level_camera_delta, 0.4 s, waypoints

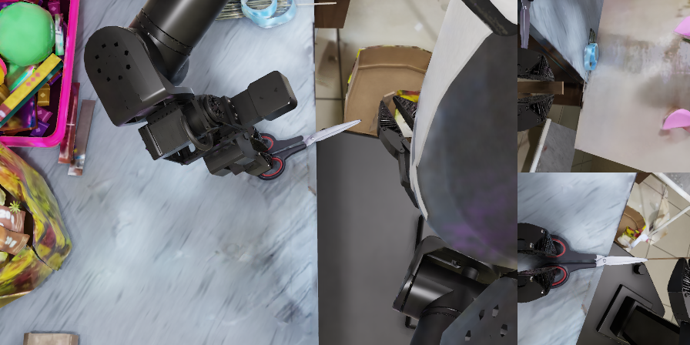R 9 944 316, 41 90 17, 36 1 -93, 13. L 200 905 381, -38 21 90, 92 -1 39, 17. Camera 966, 0 96 29, 100 0 0

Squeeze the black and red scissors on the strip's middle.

R503505501499499500487 L500500500500500500485
